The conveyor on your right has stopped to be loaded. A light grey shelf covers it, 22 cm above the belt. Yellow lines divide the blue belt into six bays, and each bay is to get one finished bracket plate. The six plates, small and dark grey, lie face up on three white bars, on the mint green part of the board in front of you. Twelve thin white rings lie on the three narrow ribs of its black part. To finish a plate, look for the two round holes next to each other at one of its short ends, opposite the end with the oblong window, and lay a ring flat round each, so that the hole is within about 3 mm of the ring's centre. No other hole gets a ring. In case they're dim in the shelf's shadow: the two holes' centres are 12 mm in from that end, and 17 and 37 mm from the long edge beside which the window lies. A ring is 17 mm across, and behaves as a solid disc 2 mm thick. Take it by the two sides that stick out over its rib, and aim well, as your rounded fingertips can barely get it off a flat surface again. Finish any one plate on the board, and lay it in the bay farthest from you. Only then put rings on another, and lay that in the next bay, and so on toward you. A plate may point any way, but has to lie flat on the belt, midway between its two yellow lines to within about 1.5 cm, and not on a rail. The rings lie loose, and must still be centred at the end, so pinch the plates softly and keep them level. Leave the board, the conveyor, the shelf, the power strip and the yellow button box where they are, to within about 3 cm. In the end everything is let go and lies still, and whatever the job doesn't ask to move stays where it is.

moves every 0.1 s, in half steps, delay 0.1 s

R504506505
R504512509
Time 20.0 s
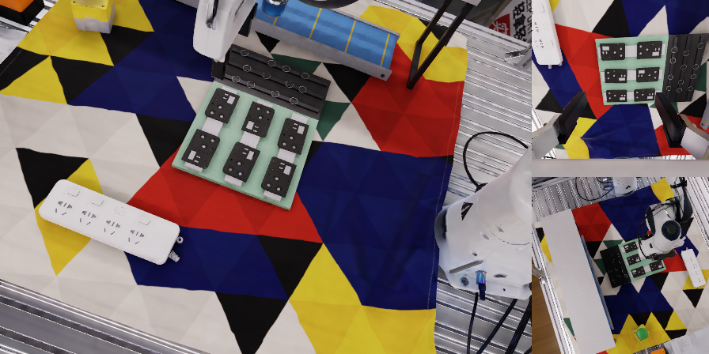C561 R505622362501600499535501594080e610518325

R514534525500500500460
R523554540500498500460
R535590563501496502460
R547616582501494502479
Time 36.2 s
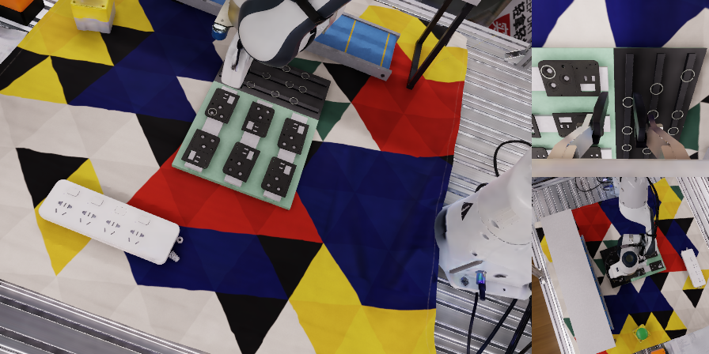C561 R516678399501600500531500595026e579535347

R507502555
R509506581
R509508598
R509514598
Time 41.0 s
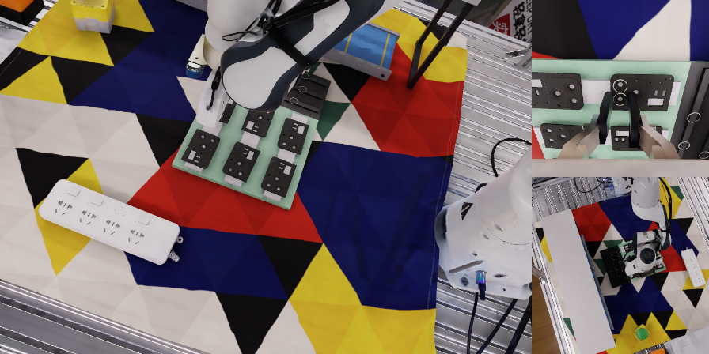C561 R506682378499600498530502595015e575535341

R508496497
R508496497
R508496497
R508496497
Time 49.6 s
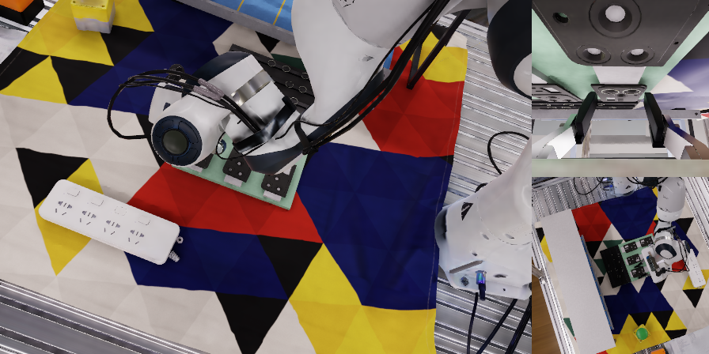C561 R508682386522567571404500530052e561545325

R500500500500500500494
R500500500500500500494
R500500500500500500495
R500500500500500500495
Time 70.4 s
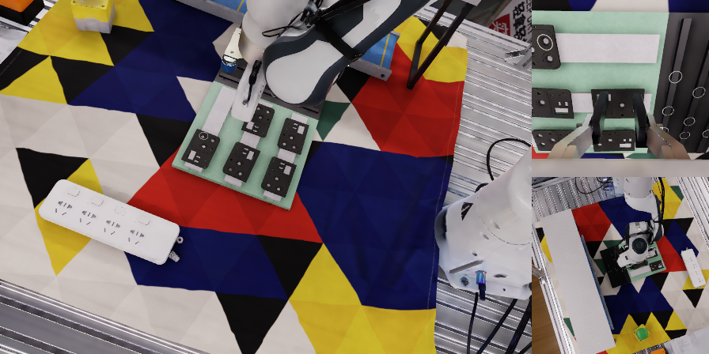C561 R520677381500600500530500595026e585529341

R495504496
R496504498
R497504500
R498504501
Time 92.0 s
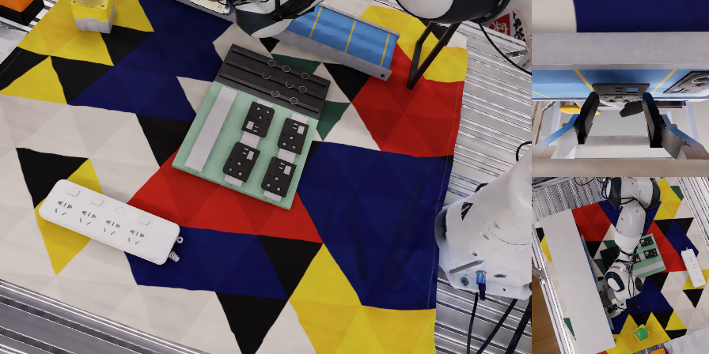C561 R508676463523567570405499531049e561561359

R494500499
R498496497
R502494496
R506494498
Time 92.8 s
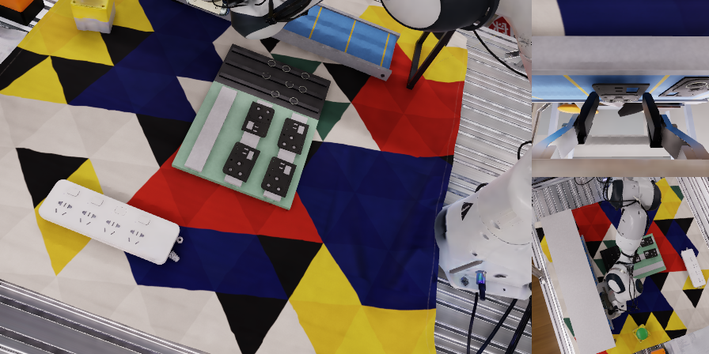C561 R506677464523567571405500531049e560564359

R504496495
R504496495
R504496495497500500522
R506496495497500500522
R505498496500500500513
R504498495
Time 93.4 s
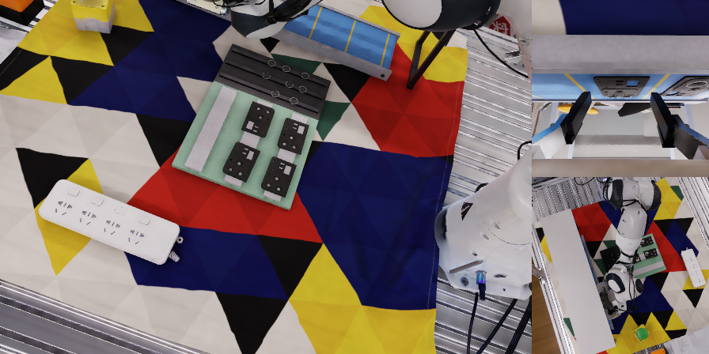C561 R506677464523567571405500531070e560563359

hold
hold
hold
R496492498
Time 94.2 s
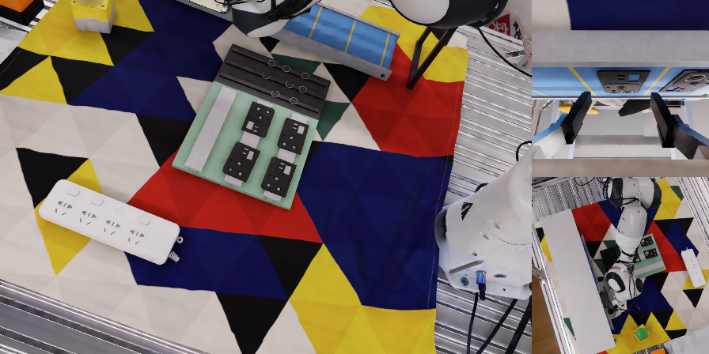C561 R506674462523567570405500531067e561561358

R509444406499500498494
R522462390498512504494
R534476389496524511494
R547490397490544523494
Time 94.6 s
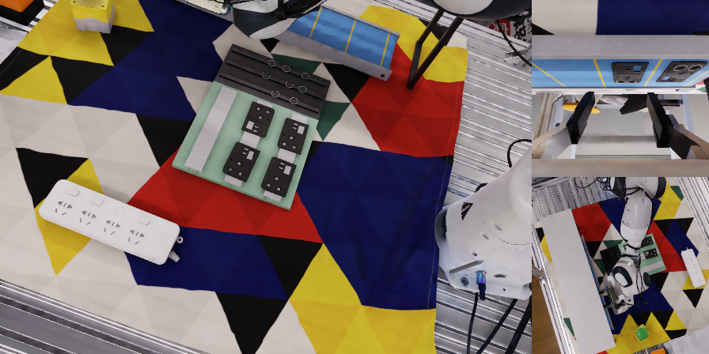C561 R506667450523568569405499532059e564552352

R559498405484560532494
R564500419480574540494
R564500429479582546494
R563502437479588548494
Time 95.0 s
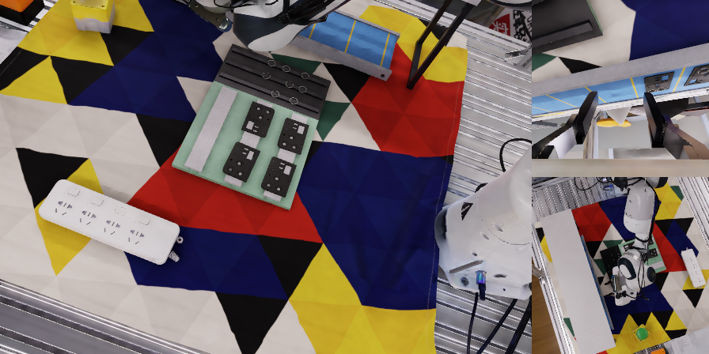C561 R513667435530578555419490558051e568544348

R562502443477590550494
R561500444477590550494
R558500444477590550494
R557498442479590551494
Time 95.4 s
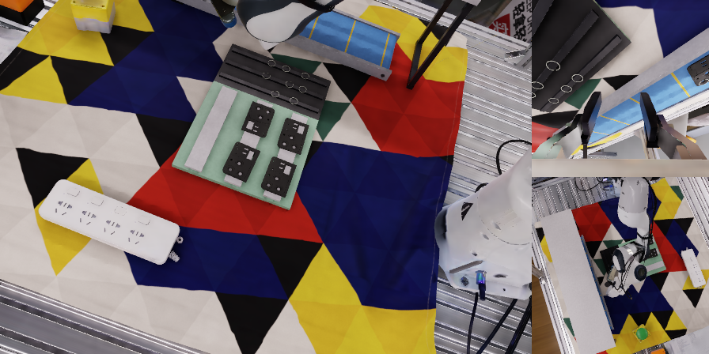C561 R523669425530590531455485588043e576538349

R558498441479590551494
R560500437480588550494
R565500433481584547494
R565508436486570538494
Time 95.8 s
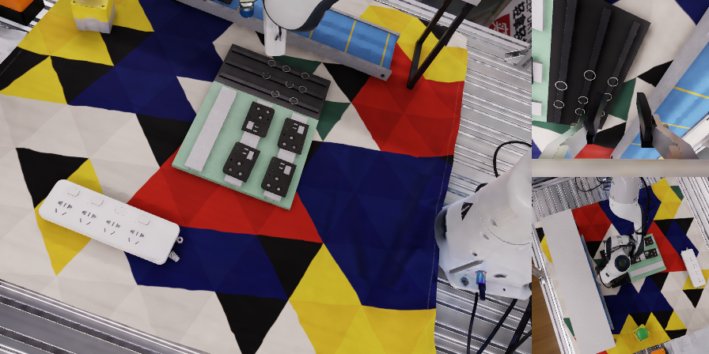C561 R531670416515598509500491600034e585532349

R563516437490556530494
R545528453494538519500
R529536468497526512500
R509532488500516507500
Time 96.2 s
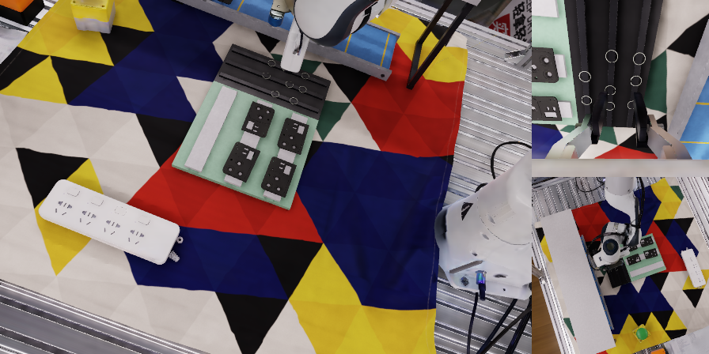C561 R541674406503600500525500597028e592528348

R495526504502510506500
R488518514501508504500
R486514518501508504500
R486512521502508503500
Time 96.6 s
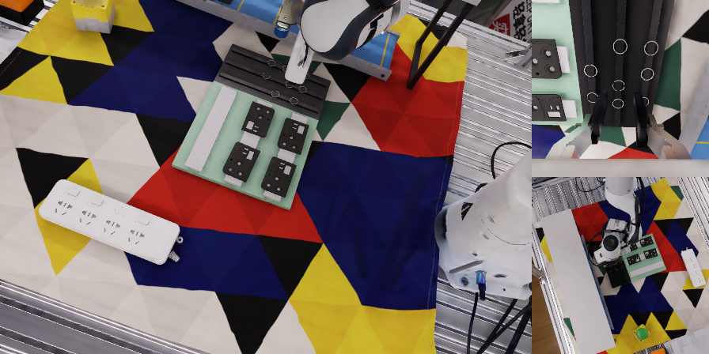C561 R543676403501600499527500596028e592528348

R486512521502508503500
R487512520502508503500
R487512520501508502500
R489512518501506502500
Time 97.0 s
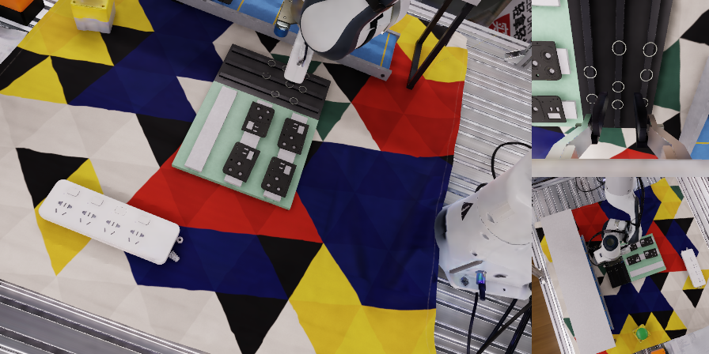C561 R543676404501600500528500596028e592528348

R489510516
R491508512
R492504506
R497500502
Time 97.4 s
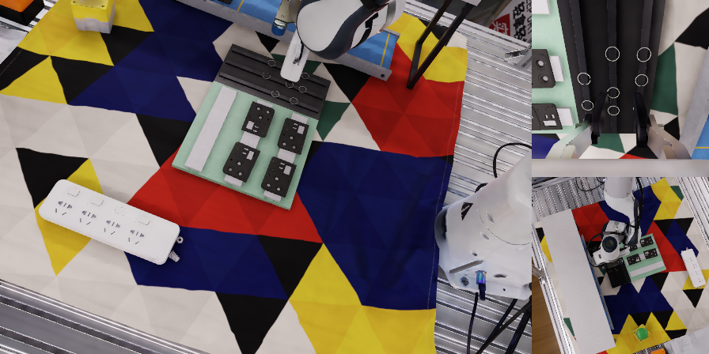C561 R542678406500600500530500595028e591529350

hold
R502496499
R503496498
R503496498
R503496498
R503496498
R503496498
R503496498
R503496498
R497496502
R492498509
R478500524
R466502541
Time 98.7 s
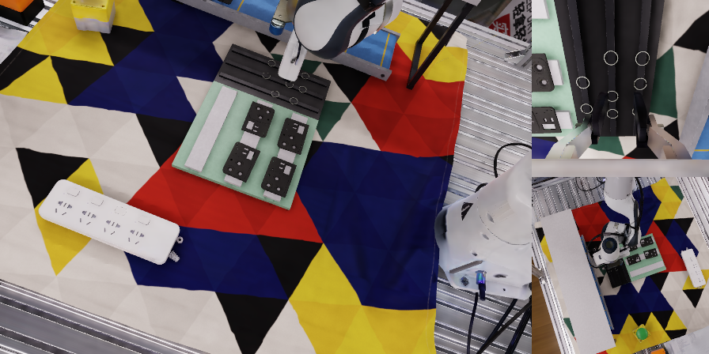C561 R541678406500600500530500595028e590530350

R456510551
R452522559
R459536549
R469546536
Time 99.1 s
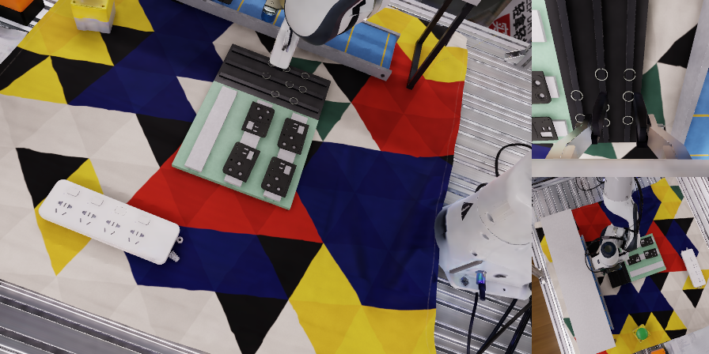C561 R536676412499600501531499595028e589531352

R481546522
R490542513
R492530509
R492520509
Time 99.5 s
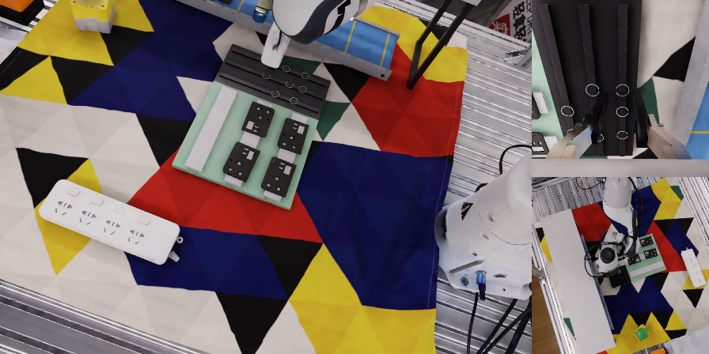C561 R534681415500600500531500595028e585535355

R492512509
R492510509
R493512508
R493514508
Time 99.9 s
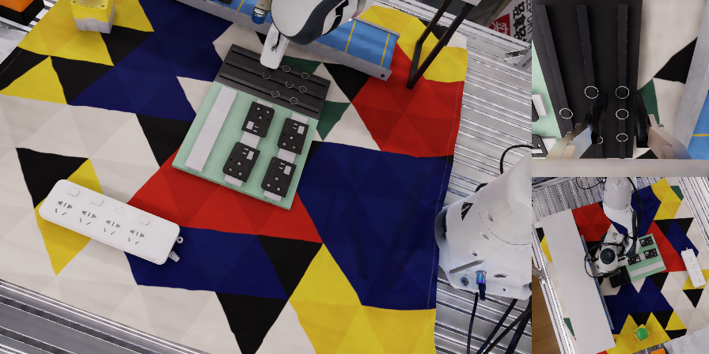C561 R533682415500600500531500595028e585536356

R495516506
R495516506
R496512505
R496510505
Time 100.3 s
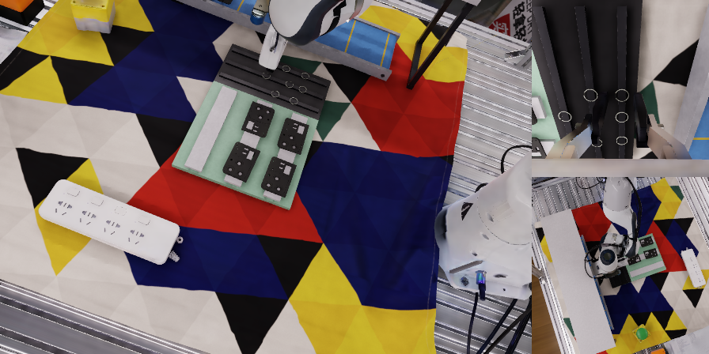C561 R533683415500600500531500595028e584536356

R498506504
R498506504
R498504504
R500504503
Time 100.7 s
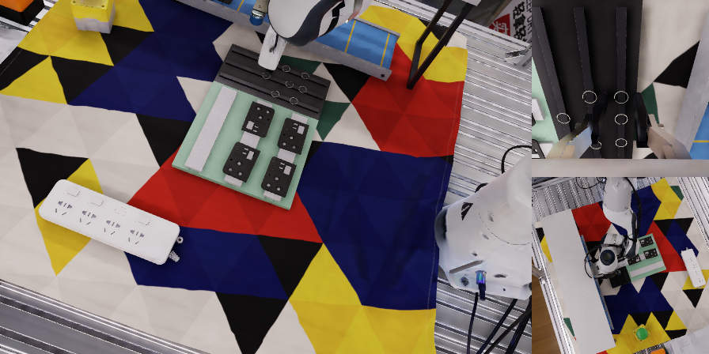C561 R533683416500600500531500595028e583537357

hold
hold
hold
hold
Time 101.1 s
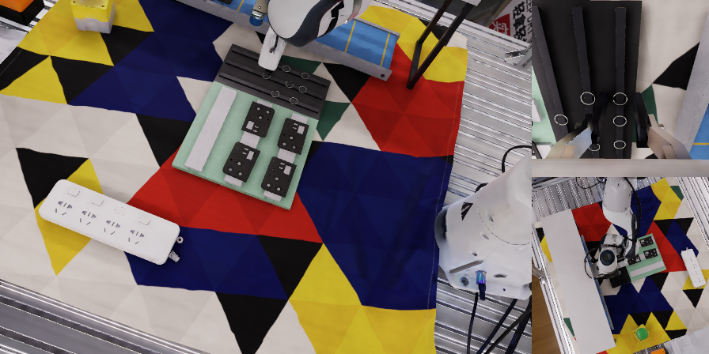C561 R533684416500600500530500595028e583537357

R500498500500500500484
R500498500500500500484
R500498500500500500491
hold
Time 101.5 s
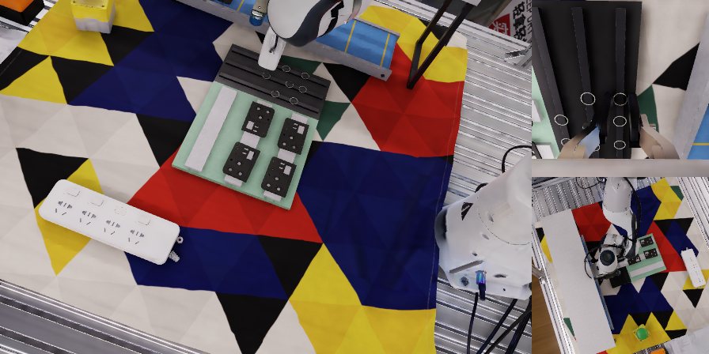C561 R533684416500600500530500595015e583537357

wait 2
R500492500500500500507
R500484500
R500476497500500500505
R502466496
R499460476
R497456457
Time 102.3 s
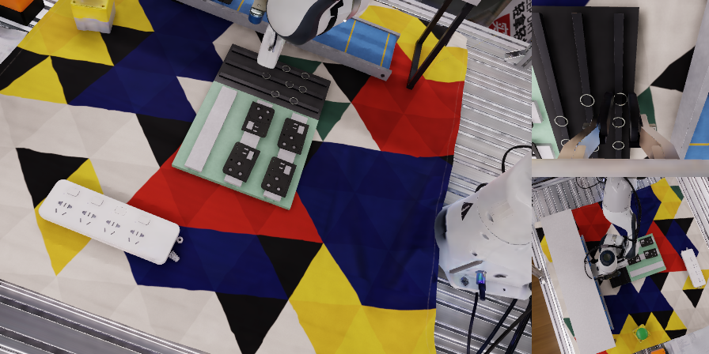C561 R532683417499600501530500595015e583537357

R491456419
R489460386
R485466358
R486470345
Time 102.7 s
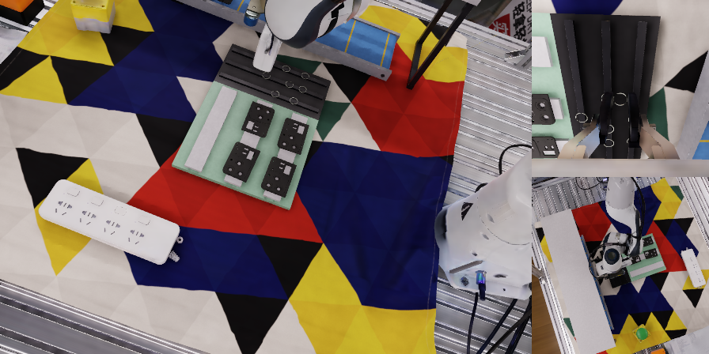C561 R528680409499600500529501596015e584534353

R491480362
R498486384
R505496421
R511504449
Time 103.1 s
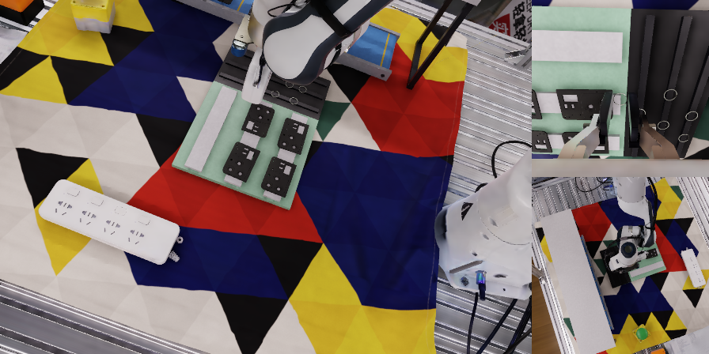C561 R524679390499600498529502596015e584531346

R515506474
R515506486
R513502490
R510500493
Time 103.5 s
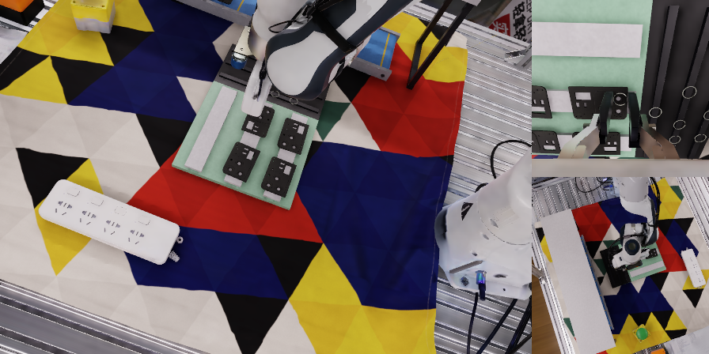C561 R524681386499600499529502596015e584531344

R510500493
R508500494
R510500493
R510500493
R508500494
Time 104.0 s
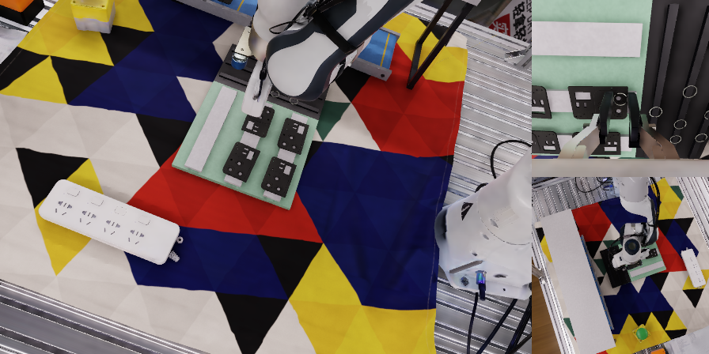C561 R525681386499600499529501596015e584531344

R506498495
R503496498
R503494500
R502494503
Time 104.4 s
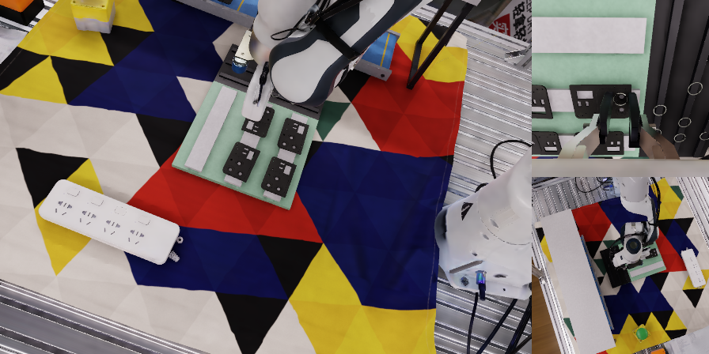C561 R525682385500600500530500595015e583531344

R502494503
R502494503
R501494502
R500494500
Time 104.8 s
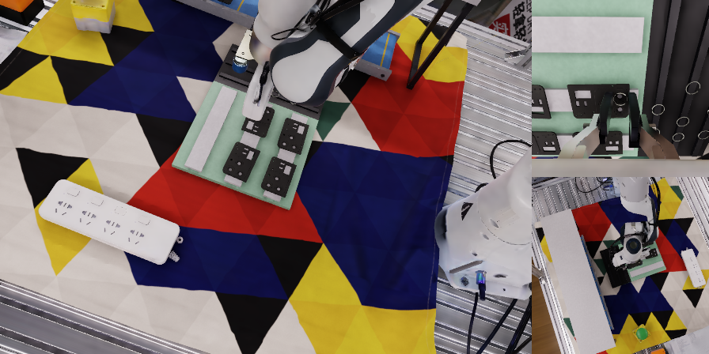C561 R525682385500600500530500595015e583531344

R500494497
R500496497
R503498498
hold
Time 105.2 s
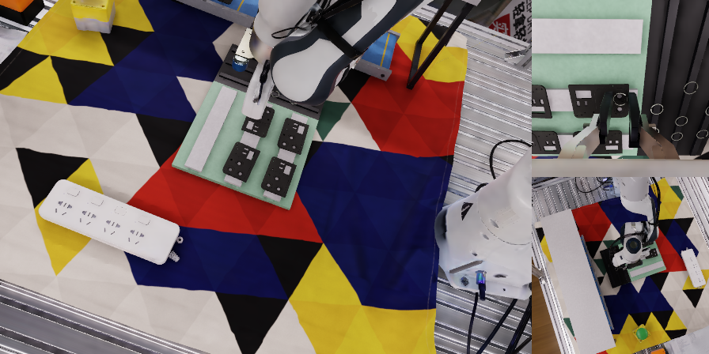C561 R525681385500600500530500595015e584531344

hold
hold
hold
hold
R500500500499500498514
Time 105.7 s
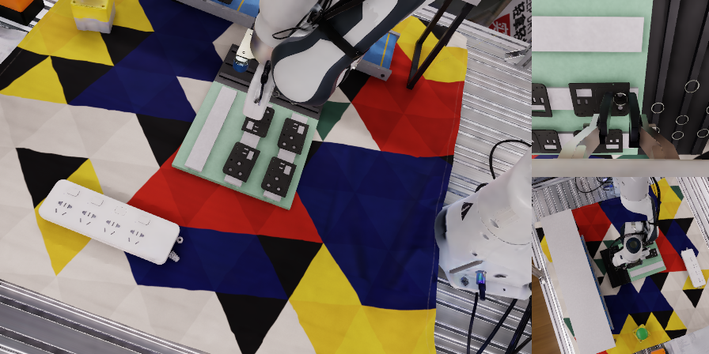C561 R526681385500600500530500595015e584530344

R500500500499500498512
R500500500499500498507
hold
hold
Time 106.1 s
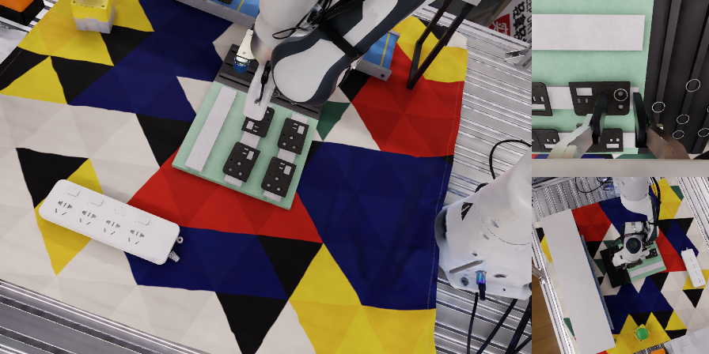C561 R526681385500600500530500595026e584530344

R497500502
R498492504
R499482506
R514478522
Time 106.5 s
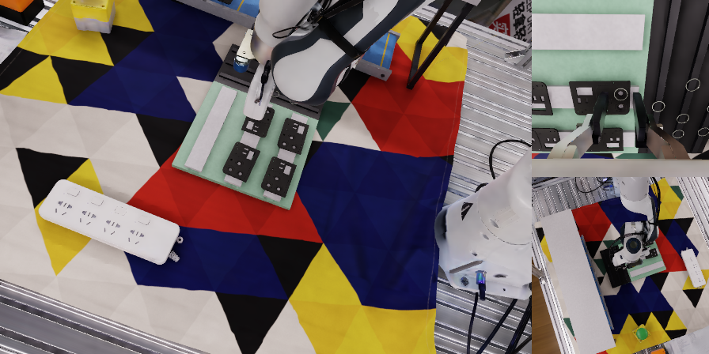C561 R526681385501600500530500595026e584530344

R531476537
R552484556
R570492570
R571500564
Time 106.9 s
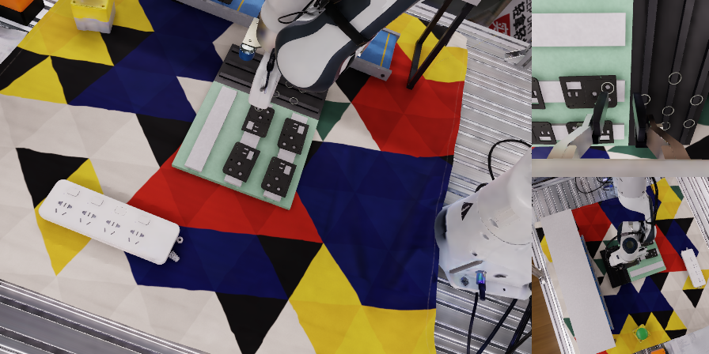C561 R529677390501600500531500595026e587529344

R563504550
R543504530
R525504513
R512502503
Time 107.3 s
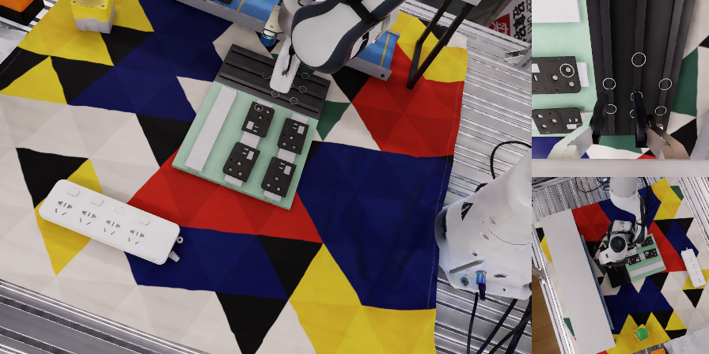C561 R538678399502600500532500595026e590528347

R506502498
R504502499
R504502499
R504500499
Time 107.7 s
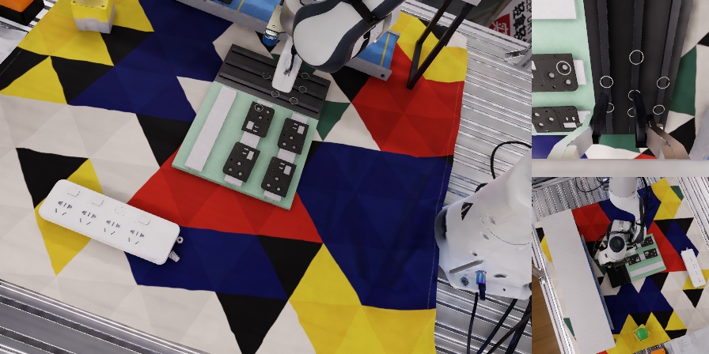C561 R539678399502600500531500595026e590528347

hold
hold
R498500497
R495500496
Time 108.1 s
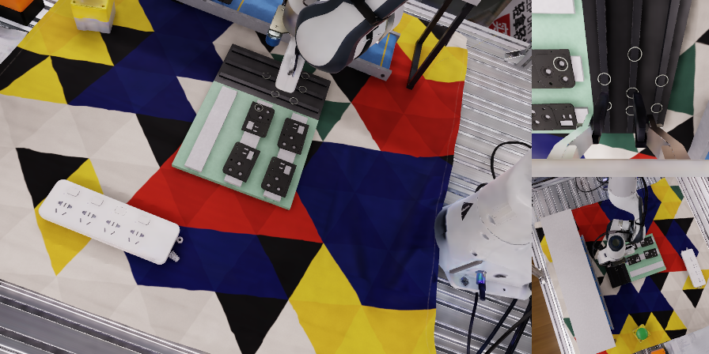C561 R540678399501600500530499595026e591528347

R495500496
R495500496
hold
hold
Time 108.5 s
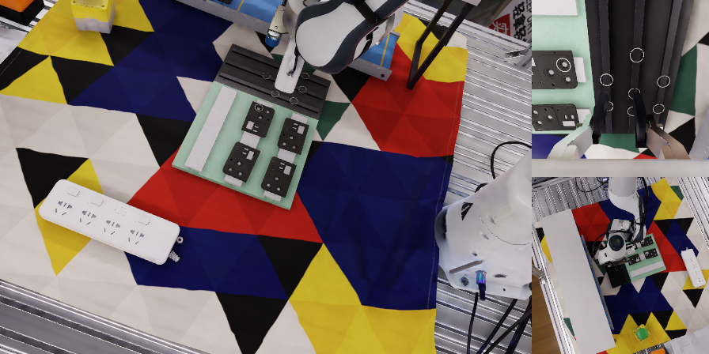C561 R539678399501600500530500595026e591528347

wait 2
R495502506
R488502511
R474504525
R459506539
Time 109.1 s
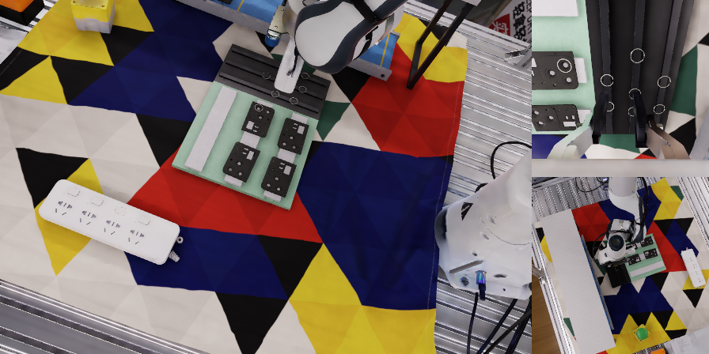C561 R539677399500600500530500595026e591528347

R449516546
R445528549
R454544542
R465554534
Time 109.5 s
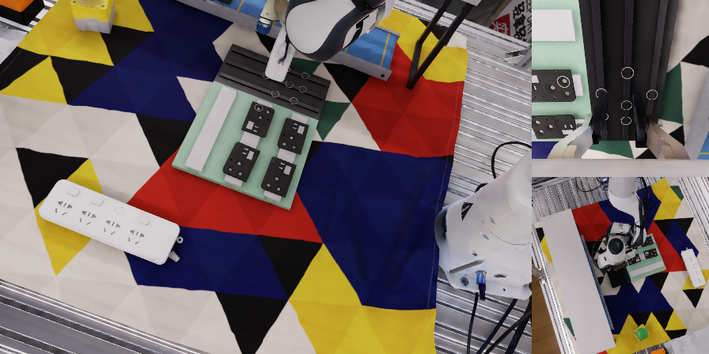C561 R533675404498600501530499595026e589529348

R478556521
R486552515
R490540510
R490530510
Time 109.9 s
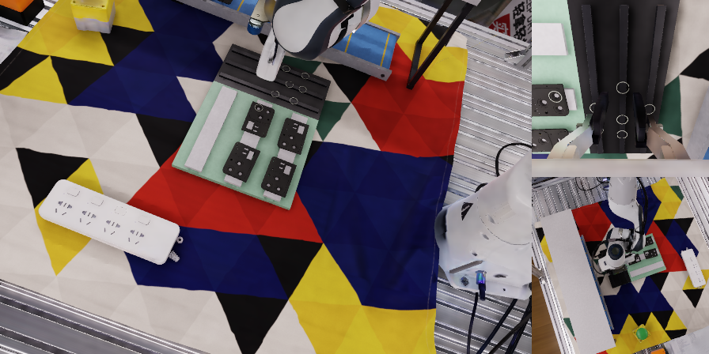C561 R531680406499600500530500595026e586532351

R490524510
R490522510
R490524510
R492524509
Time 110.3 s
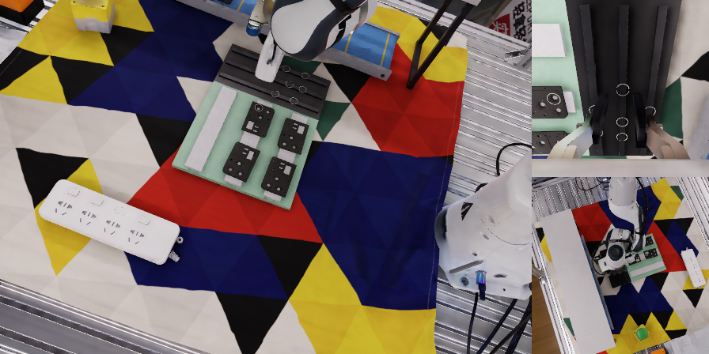C561 R531680406500600500530500595026e585533352

R493522508
R496518505
R500508503
hold
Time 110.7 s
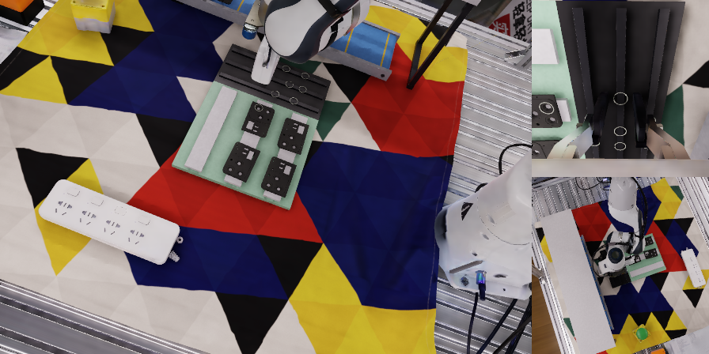C561 R530684407501600500530500595026e582536354

R500496500
R502496499
R502496499
R502496499
R502496499
R502496499
R502496499
R502496499
R503496498
R502496496
R502496496
R502496496501500502486
R502496496501500502486
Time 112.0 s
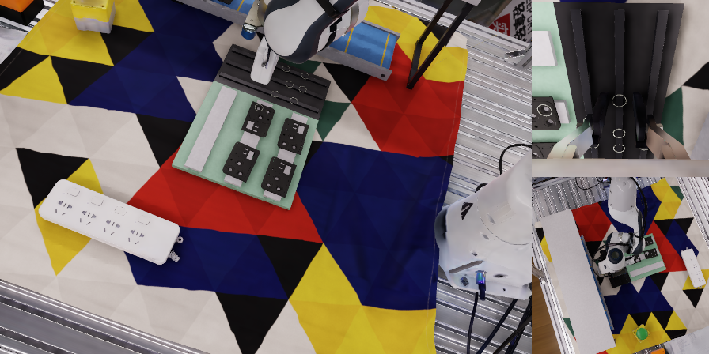C561 R529684407501600500530500595023e582536354

R503496498500500500492
R505496496
R505496496
R505496496
R505488496
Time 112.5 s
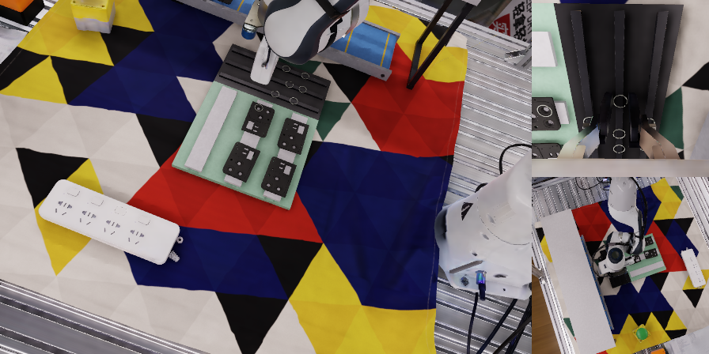C561 R529684407500600500530500595015e582536354

R503480498
R502472499500500500495
R500466500500500500505
R500468500
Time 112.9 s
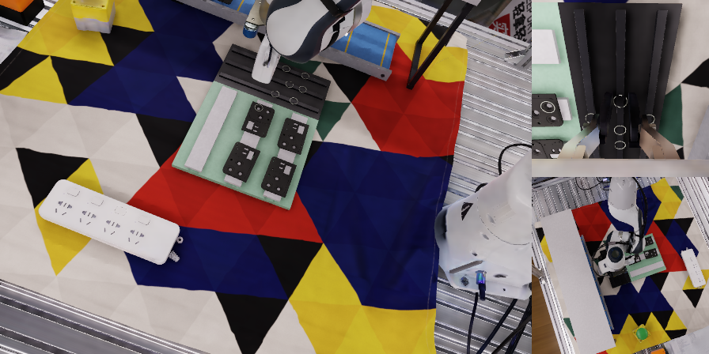C561 R530682407500600500530500595015e583535353

R502472499
R503478500
R503484500
R504484495
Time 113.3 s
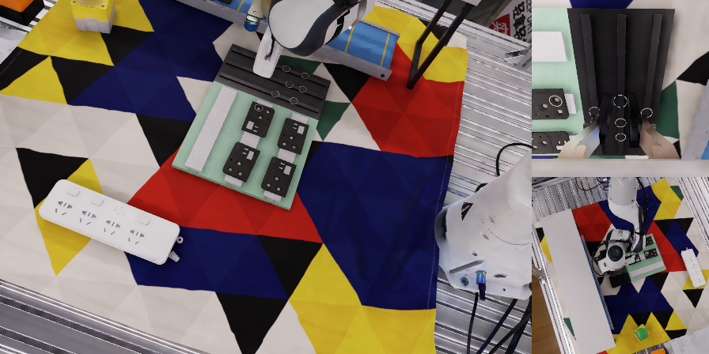C561 R529678407499600500530500595015e585533351

R503484488
R502482463
R503480440
R501486412
